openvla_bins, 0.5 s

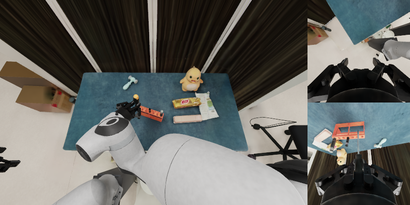R -94 9 635, 36 -44 83, -91 -38 19, 21. L -551 207 466, 3 41 91, 86 45 -23, 85. Camera 830, 0 -39 -92

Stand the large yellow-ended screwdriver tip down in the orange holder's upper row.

128 125 131 149 131 113 0 128 128 128 128 128 128 255
